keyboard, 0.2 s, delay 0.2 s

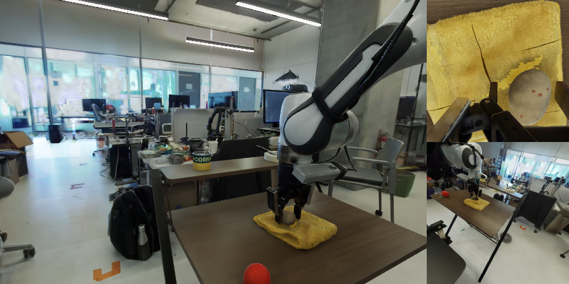R 219 315 566, 0 100 1, -92 0 -39, 64. Camera 355, 0 17 99, 100 -2 0

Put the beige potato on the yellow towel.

> x1
